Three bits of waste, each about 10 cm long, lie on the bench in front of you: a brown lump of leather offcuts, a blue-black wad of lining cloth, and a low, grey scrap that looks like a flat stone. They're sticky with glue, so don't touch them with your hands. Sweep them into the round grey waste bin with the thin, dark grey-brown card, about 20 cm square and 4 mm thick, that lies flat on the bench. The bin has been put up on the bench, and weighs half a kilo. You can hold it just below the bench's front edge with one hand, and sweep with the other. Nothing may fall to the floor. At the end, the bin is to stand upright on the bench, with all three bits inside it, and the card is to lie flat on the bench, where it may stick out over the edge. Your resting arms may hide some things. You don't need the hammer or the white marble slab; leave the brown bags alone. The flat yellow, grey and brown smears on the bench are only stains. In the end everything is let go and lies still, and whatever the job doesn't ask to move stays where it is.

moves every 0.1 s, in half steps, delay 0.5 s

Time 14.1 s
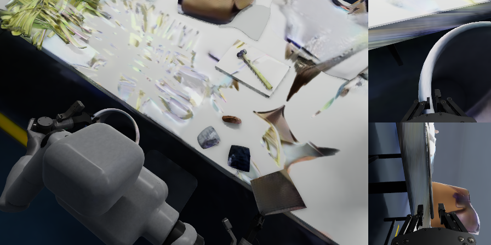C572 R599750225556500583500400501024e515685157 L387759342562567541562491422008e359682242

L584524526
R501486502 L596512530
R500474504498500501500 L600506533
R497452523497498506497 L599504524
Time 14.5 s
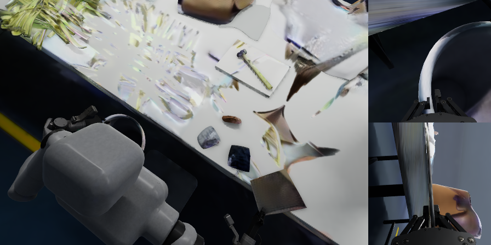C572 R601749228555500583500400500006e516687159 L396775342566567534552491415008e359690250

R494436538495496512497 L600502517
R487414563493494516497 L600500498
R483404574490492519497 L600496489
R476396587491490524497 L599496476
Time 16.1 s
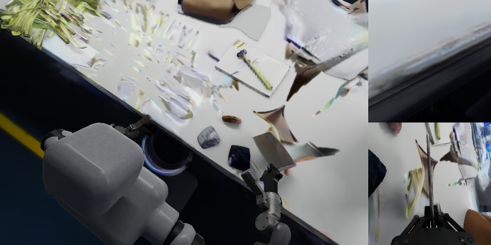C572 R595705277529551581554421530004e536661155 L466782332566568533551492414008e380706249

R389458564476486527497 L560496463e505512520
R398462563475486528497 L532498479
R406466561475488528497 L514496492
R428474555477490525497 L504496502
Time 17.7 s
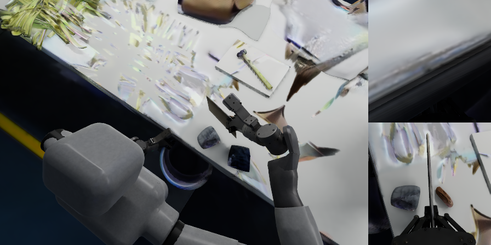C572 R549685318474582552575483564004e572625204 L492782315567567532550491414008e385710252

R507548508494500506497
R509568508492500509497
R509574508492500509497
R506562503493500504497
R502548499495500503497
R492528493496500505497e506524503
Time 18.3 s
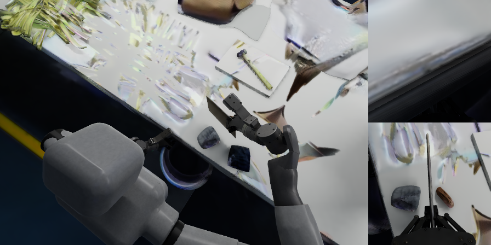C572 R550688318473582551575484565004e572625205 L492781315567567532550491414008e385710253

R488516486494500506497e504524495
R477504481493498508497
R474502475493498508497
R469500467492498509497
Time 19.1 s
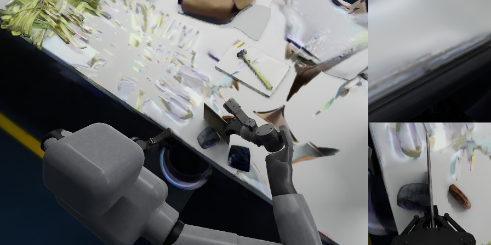C572 R549703317466583544575497566004e574630210 L492781315567567532550491414008e385710253

R470508455488498511497
R474508462488498511497
R476508466490498510497e500516488
R487500477494498506497e500514488
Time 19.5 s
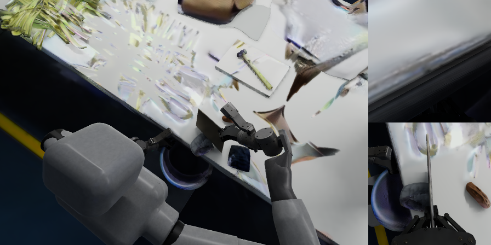C572 R542702309457583537575510566004e574631206 L492781315567567532550491414008e385710253

R494492490
R517462513506498494497
R536436530511498487497
R560422553519498480497
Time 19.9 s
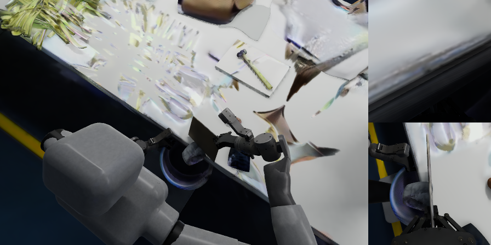C572 R536703300450581530573521565004e573632203 L492781315567567532550491414008e385710253

R571422563524496477497
R583442572526496473497
R589464578527496471497
R590490580529496470497
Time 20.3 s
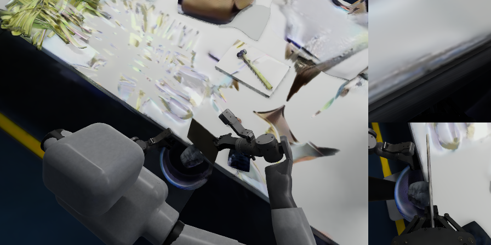C572 R537699300450581529572521566004e573633202 L492781315567567532550491414008e385710253

R589506583530496471497
R574514568524498477497
R560516556519498480497
R531510530510498490497
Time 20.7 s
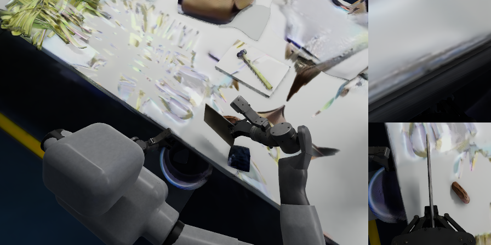C572 R552686313463583542572497570004e573629205 L492781315567567532550491414009e385710253

R508506509
hold
hold
hold
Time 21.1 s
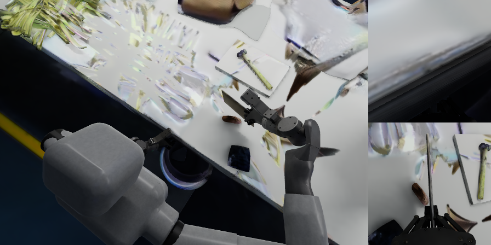C572 R569686328478579557567470568004e574629211 L492781315567567532550491414009e385710253

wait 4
R500524500
R500550500
R498570497
R498574497
R493560495
R490544494
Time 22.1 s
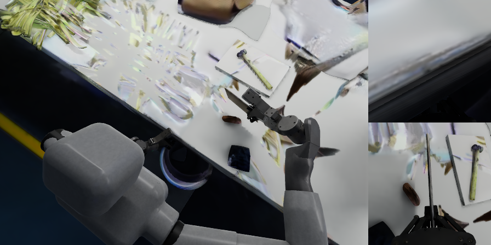C572 R572688331480578559565466567004e574629212 L492781315567567532550491414009e385710253

R480520493495498503497
R472510488494498506497
R462500485492498507497
R459496480491500508497
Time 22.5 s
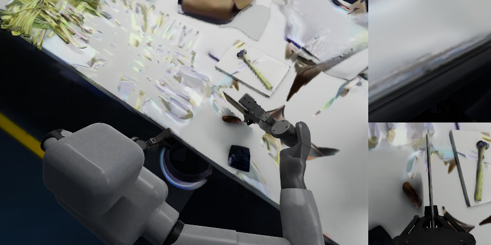C572 R572700331480578560566466567004e575632213 L492781315567567532550491414009e385710253

R450490473490498510497
R444490467490498510497
R444490463488498511497
R444490458488498511497
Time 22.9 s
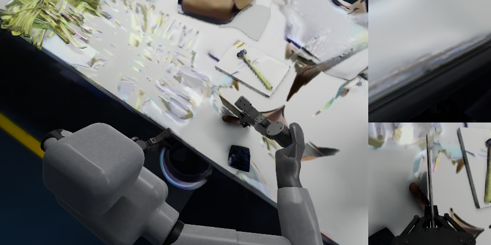C572 R568704330477579557566470569004e575633214 L492781315567567532550491414009e385710253

R449492455488498511497
R450492453488498511497
R453494451486498512497
R452496449486498512497
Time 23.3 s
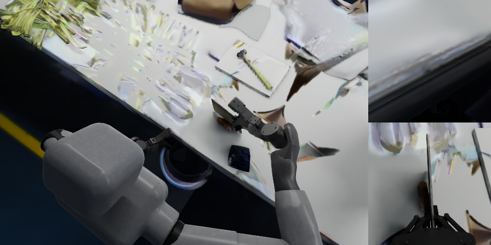C572 R558703324471582550568480571004e575632212 L492781315567567532550491414009e385710253

R455500450488498511497
R454502448486498512497
R459502452486498512497
R462502455490498510497
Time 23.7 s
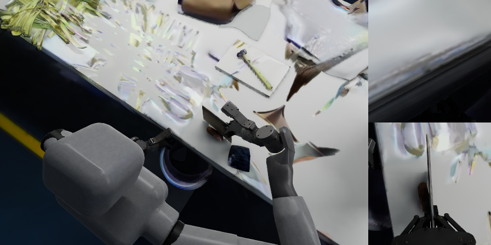C572 R548702315464583542568493573004e574632208 L492781315567567532550491414009e385710253

R467502459491500508497
R467502463491500508497
R475500473492500507497
R484498479494502506497
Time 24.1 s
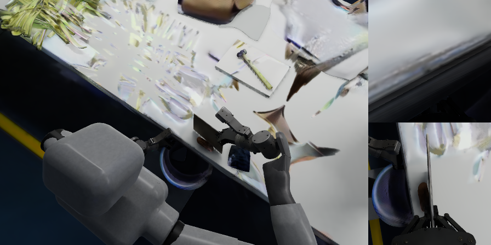C572 R540702306457583535568504573004e574633204 L492781315567567532550491414009e385710253

R508480491498516504497
R530464499498528501497
R556446509503540498497
R570436510504548495497
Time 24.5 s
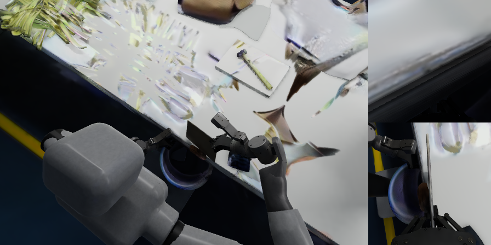C572 R533702298452582530567513573004e573634200 L492781315567567532550491414009e385710253

R583444503504552495497
R586452497502552496497
R593468488502554496497
R597478484502552496497
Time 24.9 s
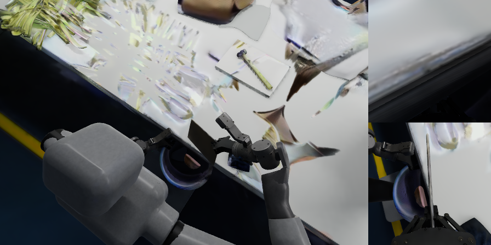C572 R536698296454582534577517562004e572635194 L492781315567567532550491414009e385710253

R597490472502552496497
R600494466502554496497
R600496454501554497497
R601504442495552499497
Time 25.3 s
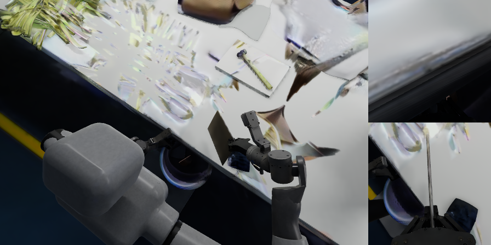C572 R553688297473583549595514528004e568639185 L492781315567567532550491414009e385710253

R604508431494554497497
R603506427496554498497
R582500434499544498497
R570498441499538498497e482520480
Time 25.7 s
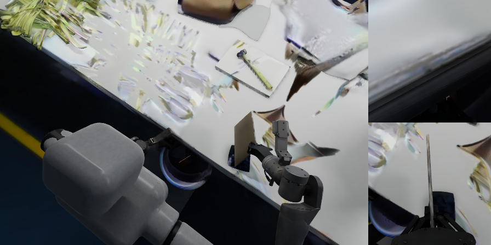C572 R571685293493581558599512495004e564644177 L492781315567567532550491414009e385710253

R538498469499520498497e493520492
R511494496
hold
hold
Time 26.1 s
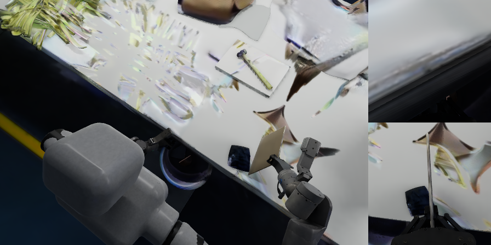C572 R594686278518583553588510454004e558644169 L492781315567567532550491414009e385710253

hold
R497524499
R496546500
R492562498
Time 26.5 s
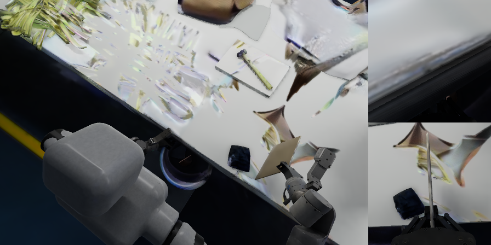C572 R601686273526583550582509443004e556646167 L492781315567567532550491414009e385710253

R493566495
R491556496e494518494
R488542500499496503497e496520498
R484516512504490502497
R478508515502486503497
